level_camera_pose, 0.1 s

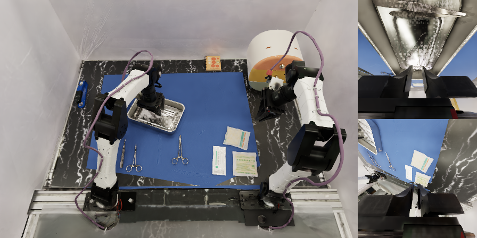R 301 773 458, -42 89 15, 91 42 1, 13. L -108 889 562, -1 100 -1, 32 1 95, 26. Camera 944, -2 86 50, 100 2 0
R575693364458589515591542501013 L473722391499600499532501595026

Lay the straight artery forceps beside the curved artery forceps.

R575693364458589515591542502012 L474723391500600499529501596026
